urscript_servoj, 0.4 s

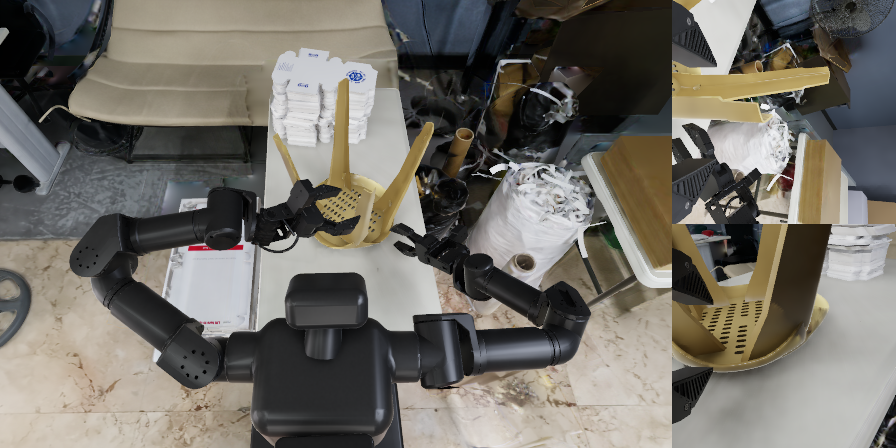R joints -16 -85 45 -117 -160 1 -4, 476 -243 93, 64 57 -52, -43 -31 -85, 60. L joints -114 56 -87 -137 115 30 27, 386 -67 415, 52 -75 -42, -85 -52 -13, 85. Camera -190 -10 1261, 52 -2 -85, -2 -100 1
servoj([-0.2724, -1.4810, 0.7822, -2.0422, -2.7926, 0.0220, -0.0638]) # right
rq_move(113) # right
servoj([-1.9872, 0.9711, -1.5156, -2.3887, 2.0158, 0.5286, 0.4682]) # left
rq_move(54) # left

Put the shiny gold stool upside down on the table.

servoj([-0.2728, -1.4781, 0.7830, -2.0374, -2.7923, 0.0285, -0.0682]) # right
rq_move(112) # right
servoj([-1.9853, 0.9711, -1.5164, -2.3891, 2.0163, 0.5294, 0.4687]) # left
